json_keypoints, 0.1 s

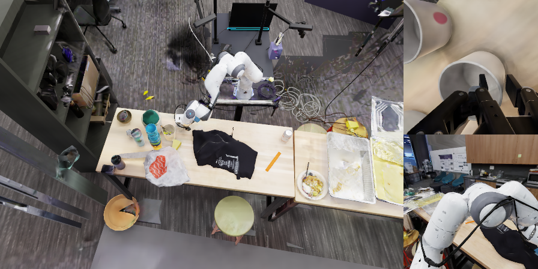R 360 -525 51, -25 -21 -95, 72 61 -33, 29. Camera 1412 -373 1897, -47 0 -88, 0 100 0
{"arm": {"points": [389.8, -499.5, 163.9, 342.0, -539.6, 58.5, 377.6, -509.7, 42.5]}}

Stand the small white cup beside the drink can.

{"arm": {"points": [393.2, -503.8, 161.1, 345.3, -543.9, 55.7, 380.9, -514.3, 39.7]}}
